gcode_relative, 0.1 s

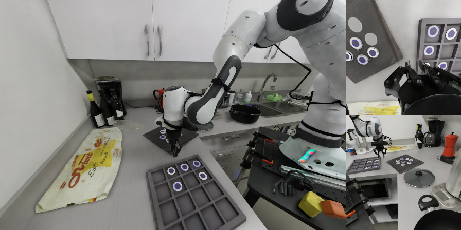R 521 300 59, -5 0 -100, -82 57 5, 37. Camera 299 654 498, 49 -74 -46, -83 -56 2

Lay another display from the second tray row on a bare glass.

G91 G1 X-11.7 Y13.4 Z0.0 A0.0 B-0.2 C4.7 S36.0
